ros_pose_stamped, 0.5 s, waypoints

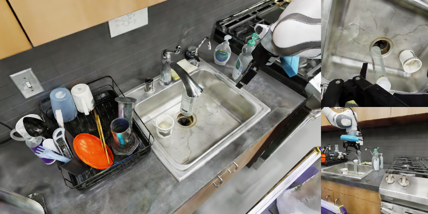R 424 -75 313, 20 22 -95, -39 91 13, 88. Camera 134 514 875, 51 -37 -78, -59 -81 0
pose: {position: {x: 0.4236, y: -0.0753, z: 0.3133}, orientation: {x: -0.189, y: 0.970, z: 0.092, w: 0.120}}
gripper: {position: 0.0880}

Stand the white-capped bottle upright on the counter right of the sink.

pose: {position: {x: 0.5589, y: -0.0258, z: 0.2603}, orientation: {x: -0.351, y: 0.897, z: 0.098, w: 0.249}}
